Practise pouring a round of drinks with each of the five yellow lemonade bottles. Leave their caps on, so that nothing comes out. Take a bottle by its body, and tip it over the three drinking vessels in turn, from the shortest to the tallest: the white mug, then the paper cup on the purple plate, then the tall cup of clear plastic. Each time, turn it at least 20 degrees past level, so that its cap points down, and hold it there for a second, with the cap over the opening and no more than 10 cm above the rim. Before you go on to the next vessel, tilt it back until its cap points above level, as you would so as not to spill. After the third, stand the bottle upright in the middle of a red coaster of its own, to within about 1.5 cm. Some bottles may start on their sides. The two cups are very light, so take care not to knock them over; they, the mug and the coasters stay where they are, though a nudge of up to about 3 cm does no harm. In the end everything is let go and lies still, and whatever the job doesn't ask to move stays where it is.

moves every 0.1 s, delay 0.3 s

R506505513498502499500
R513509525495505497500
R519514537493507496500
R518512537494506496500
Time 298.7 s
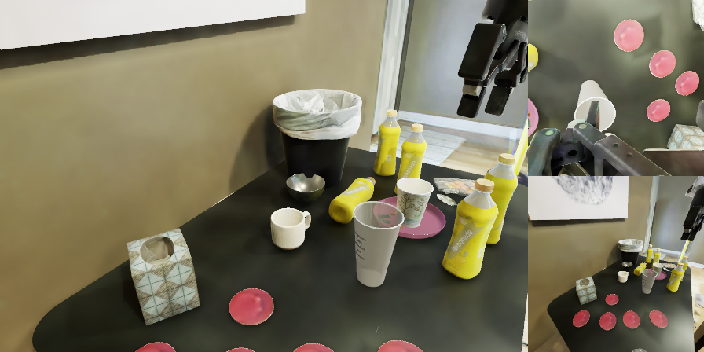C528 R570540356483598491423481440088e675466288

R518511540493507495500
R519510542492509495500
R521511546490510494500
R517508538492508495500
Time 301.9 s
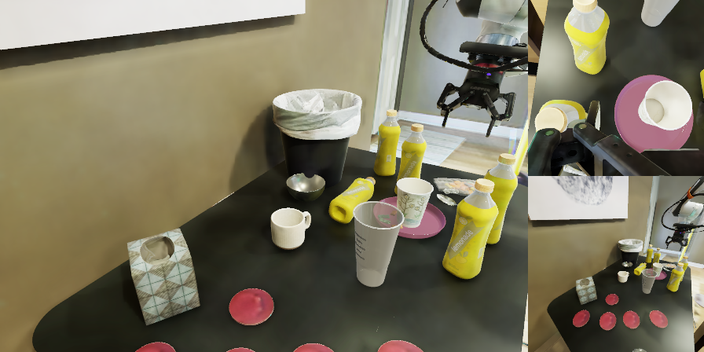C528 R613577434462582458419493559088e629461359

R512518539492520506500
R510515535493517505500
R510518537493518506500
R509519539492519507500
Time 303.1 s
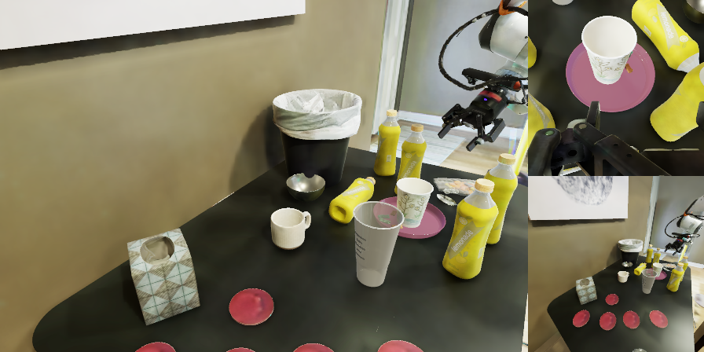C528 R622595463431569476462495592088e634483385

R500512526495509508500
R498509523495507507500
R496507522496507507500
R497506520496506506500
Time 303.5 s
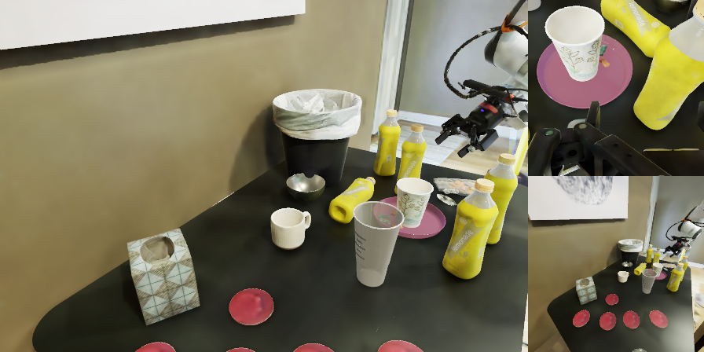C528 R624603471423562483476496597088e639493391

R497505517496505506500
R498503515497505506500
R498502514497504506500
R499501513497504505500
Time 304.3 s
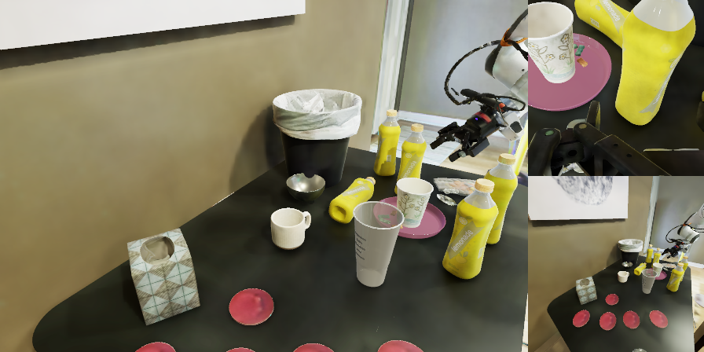C528 R623609479418557488485499599088e643502395

R499495505498502503500
R499494505498501503500
R498494504498501503500
R498494504498501503500
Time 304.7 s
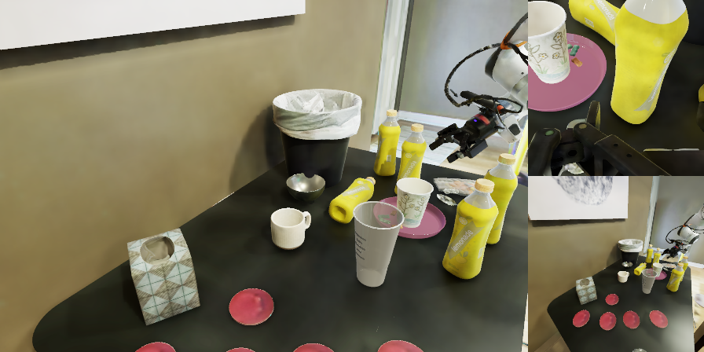C528 R623610480417556490487499599088e643504396

R499496503498501503500
R500498502
hold
hold
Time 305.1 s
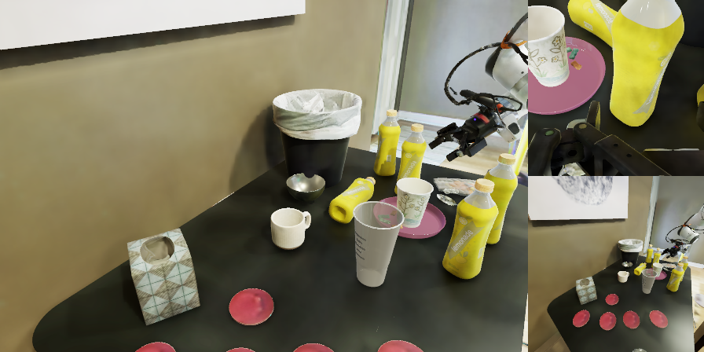C528 R623609481417554489487500599088e644505396

hold
hold
hold
hold
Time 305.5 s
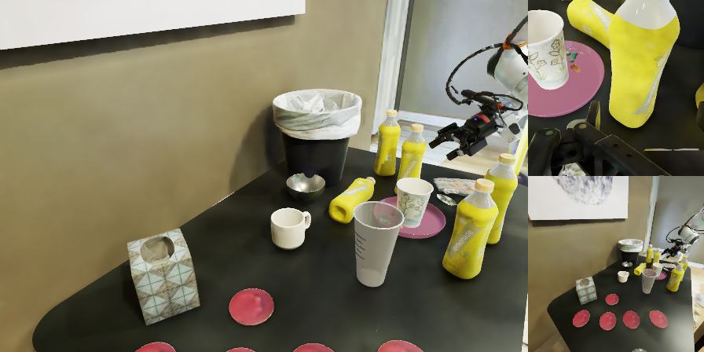C528 R623609481416553489488501599088e645506396

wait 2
R487507498
R474515497
R467520496
R463526495
R463528495
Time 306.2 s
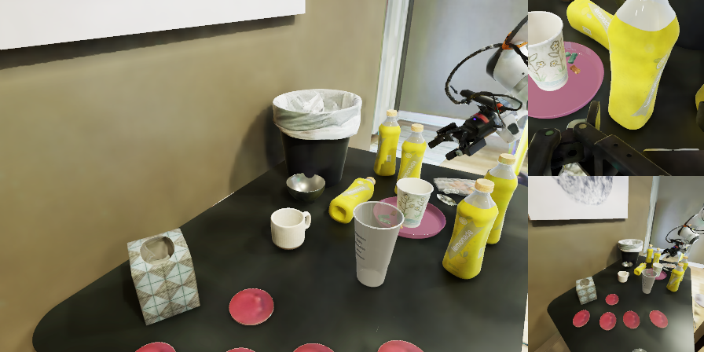C528 R622609481415552489487501599088e644506396

R468525495501502498500
R474522495502502498500
R482517496502502498500
R488514496502501498500
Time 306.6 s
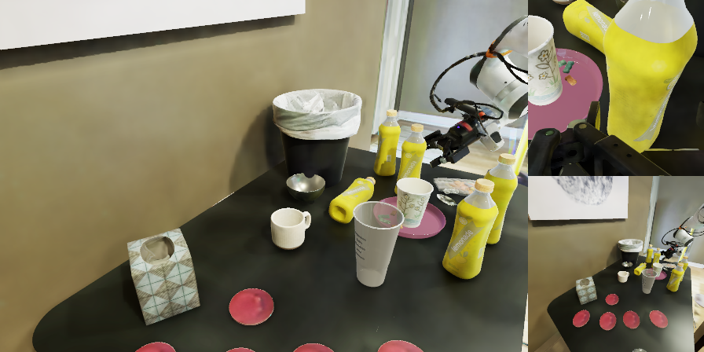C528 R610615480415551488487502599088e640508397

R492511497502501498500
R494510497503501498500
R497508498503501498500
R498507498503501498500
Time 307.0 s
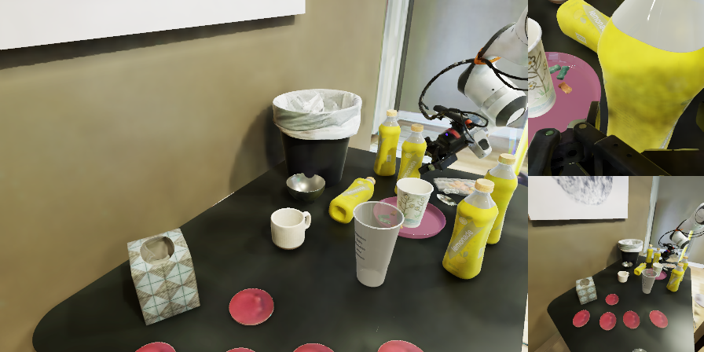C528 R604619479415551488487502599088e637509398

R500506498503501498460
R500506498503500498460
R501506497503500498460
R501506497503500498460
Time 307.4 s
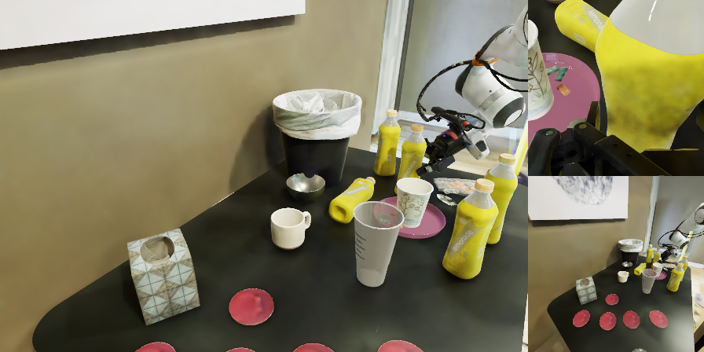C528 R602620479415551488488502599086e637509398

R500505497502500498460
R500504497502500498460
R500504498501500498460
R500504498501500498460
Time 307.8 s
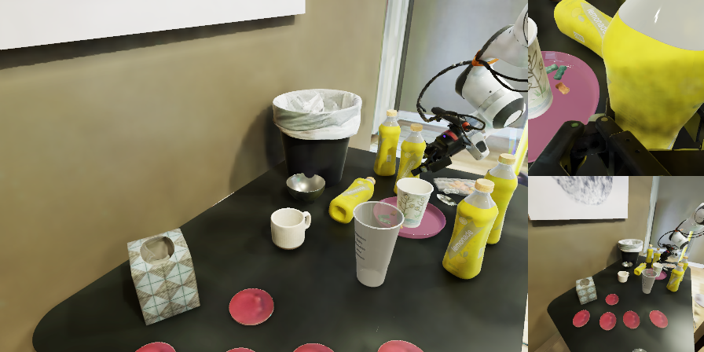C528 R602620479415551489488501599061e637509398

R500504498
R500504498
R500504498
R500504498
